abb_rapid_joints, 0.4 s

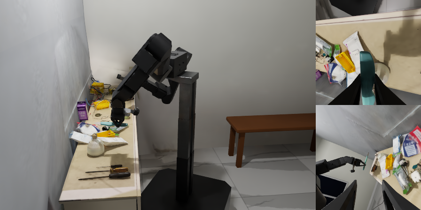R joints -24 15 40 -117 -102 -18 45, 425 90 229, 1 100 0, 40 0 -91, 41. L joints 35 -128 -89 107 -57 19 39, 204 536 171, 19 -26 -95, -38 87 -32, 21. Torso joints 60. Base. Camera -533 1742 787, 37 -86 -34, -92 -39 0
T_ROB_R: MoveAbsJ [-24.3,15.0,39.7,-117.4,-102.3,-17.6,44.9], vmax, fine, tool0;
T_ROB_R: g_MoveTo 40.9;
T_ROB_L: MoveAbsJ [34.6,-127.6,-88.7,107.2,-57.4,19.5,39.0], vmax, fine, tool0;
T_ROB_L: g_MoveTo 21.0;
Set_torso [60.1];
Set_base [0.0,0.0,0.0];

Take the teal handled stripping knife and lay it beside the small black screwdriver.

T_ROB_R: MoveAbsJ [-24.3,15.0,39.6,-117.5,-102.4,-17.6,45.0], vmax, fine, tool0;
T_ROB_R: g_MoveTo 42.5;
T_ROB_L: MoveAbsJ [30.4,-120.3,-91.4,101.4,-64.3,6.0,31.9], vmax, fine, tool0;
T_ROB_L: g_MoveTo 0.0;
